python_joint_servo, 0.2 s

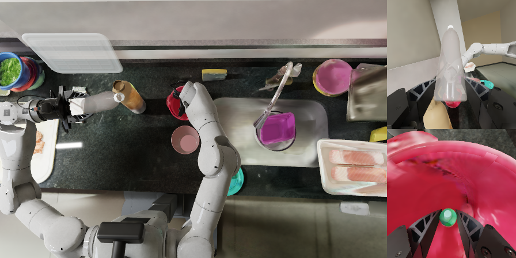R joints 16 -74 -57 -58 86 32 43, 557 -142 39, 9 19 -98, 88 -47 -1, 30. L joints 39 -29 -61 -84 -65 10 -74, 452 170 401, 14 -99 1, -96 -14 -23, 56. Camera 242 -198 1173, 17 1 -98, 3 -100 -1
right.servo_j([0.286, -1.283, -0.987, -1.018, 1.500, 0.563, 0.758])
right.gripper.move(0.030)
left.servo_j([0.673, -0.506, -1.073, -1.472, -1.129, 0.167, -1.292])
left.gripper.move(0.056)

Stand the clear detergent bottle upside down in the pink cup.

right.servo_j([0.286, -1.283, -0.988, -1.017, 1.500, 0.560, 0.758])
right.gripper.move(0.020)
left.gripper.move(0.043)
